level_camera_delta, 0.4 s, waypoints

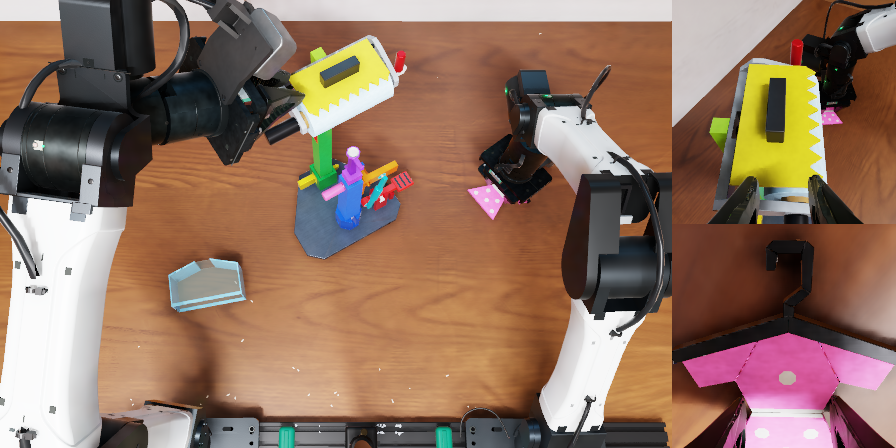R 281 895 379, -1 100 0, 59 0 -81, 38. L -50 486 312, 72 51 47, 53 3 -85, 23. Camera 909, 0 94 33, 100 0 0

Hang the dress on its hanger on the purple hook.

R490470485508491506497 L480520440485496501499
